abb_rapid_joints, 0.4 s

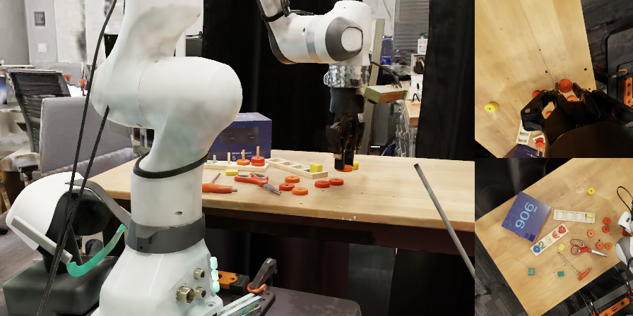R joints -8 4 -11 -134 1 136 -96, 472 -170 76, -3 -1 -100, -97 24 3, 35. Camera -705 -440 340, 89 40 -21, 41 -91 0
MoveAbsJ [-8.2,3.9,-11.5,-134.4,0.7,136.2,-96.5], vmax, fine, tool0;
g_MoveTo 35.1;

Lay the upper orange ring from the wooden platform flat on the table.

MoveAbsJ [-10.8,7.5,-12.6,-136.9,4.2,143.9,-103.0], vmax, fine, tool0;
g_MoveTo 0.1;
